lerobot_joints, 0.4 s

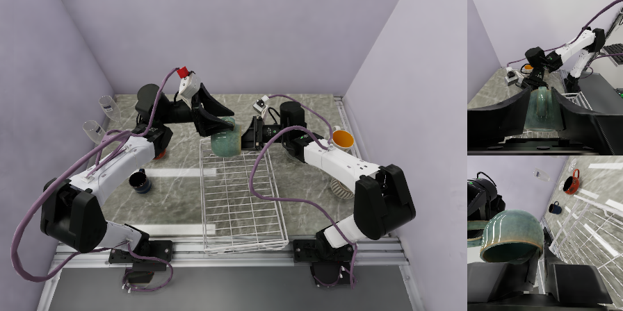R joints 23 88 57 9 -55 49, 284 -11 247, 15 96 -22, 36 -26 -90, 9. L joints -24 83 64 35 66 -20, 283 12 378, 0 -99 11, -100 1 9, 46. Camera -119 10 854, 51 -2 -86, -1 -100 1
{"right_j1.pos": 23.5, "right_j2.pos": 88.0, "right_j3.pos": 56.6, "right_j4.pos": 9.3, "right_j5.pos": -54.6, "right_j6.pos": 48.5, "right_grip.pos": 11, "left_j1.pos": -23.6, "left_j2.pos": 83.4, "left_j3.pos": 63.7, "left_j4.pos": 35.2, "left_j5.pos": 65.6, "left_j6.pos": -19.8, "left_grip.pos": 53}

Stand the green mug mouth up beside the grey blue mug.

{"right_j1.pos": 13.6, "right_j2.pos": 84.0, "right_j3.pos": 58.8, "right_j4.pos": -7.6, "right_j5.pos": -49.6, "right_j6.pos": 47.8, "right_grip.pos": 0, "left_j1.pos": -14.8, "left_j2.pos": 79.3, "left_j3.pos": 66.2, "left_j4.pos": 30.4, "left_j5.pos": 71.4, "left_j6.pos": -23.3, "left_grip.pos": 53}
